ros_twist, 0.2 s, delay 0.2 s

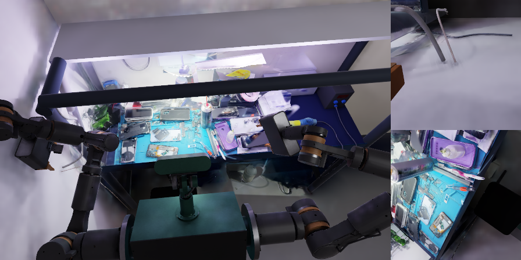R 316 -303 339, 49 19 -85, -78 -33 -53, 72. L 289 456 355, -2 3 -100, -100 2 2, 72. Camera -122 -24 1111, 53 -3 -85, -9 -100 -2

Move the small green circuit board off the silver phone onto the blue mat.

right_twist: {linear: {x: 0.092, y: 0.252, z: -0.310}, angular: {x: 0.05, y: 0.51, z: 0.32}}
right_gripper: {position: 0.072}
left_twist: {linear: {x: 0.000, y: 0.000, z: 0.000}, angular: {x: 0.00, y: 0.00, z: 0.00}}
left_gripper: {position: 0.072}
